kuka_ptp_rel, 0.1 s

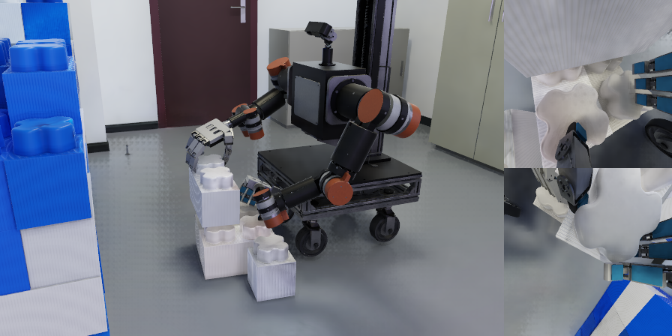R joints 154 -101 1 74 -10 -66 -115, 494 -73 408, -6 -30 -95, -98 18 1, 66, tips -99 -42 147, -134 -161 144, -99 -168 142, -35 -121 112. L joints -113 -94 -76 44 -79 -87 -42, 353 82 223, 41 -1 -91, 17 -98 8, 119, tips -103 43 145, -143 184 138, -113 199 137, -81 210 137. Camera 943 1677 1041, -32 -88 -34, -94 34 0

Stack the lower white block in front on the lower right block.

R: PTP_REL {A1 -0.89, A2 2.97, A3 2.97, A4 0.80, A5 0.06, A6 3.72, A7 -3.33}
R: GRIP(56.4)
R: SET_ring({ring_x -0.5, ring_y -1.0, ring_z 1.0})
L: PTP_REL {A1 0.29, A2 0.24, A3 0.34, A4 2.46, A5 -0.21, A6 -0.23, A7 -2.10}
L: GRIP(121.2)
